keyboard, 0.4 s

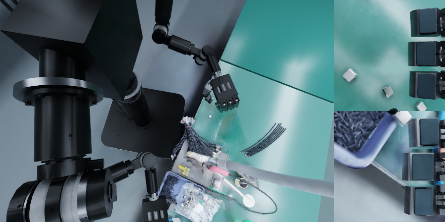R -4 898 -217, 4 98 19, 50 -18 85, 12, tips -110 -70 127, -93 -90 114, -66 -104 114, -44 -123 109. L 276 852 331, 3 99 12, 84 5 -55, 23, tips -112 69 128, -96 96 125, -73 116 125, -50 133 117. Base. Camera 920, 0 95 32, 100 0 0

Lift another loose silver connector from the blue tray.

R> f1 z6 index -3 -5 3 middle -4 -6 6 ring -4 -6 4 L> x1
